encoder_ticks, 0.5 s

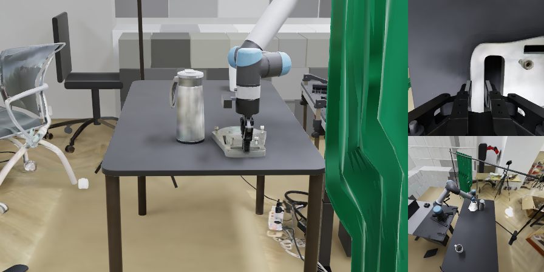R joints -138 -43 89 -137 -88 35, 416 566 36, 0 4 -100, 12 -99 -4, 18. Camera 418 2327 614, 7 -95 -30, -100 -8 1
479,1554,3062,486,1041,2446,18

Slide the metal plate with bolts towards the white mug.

458,1530,3121,461,1042,2396,0
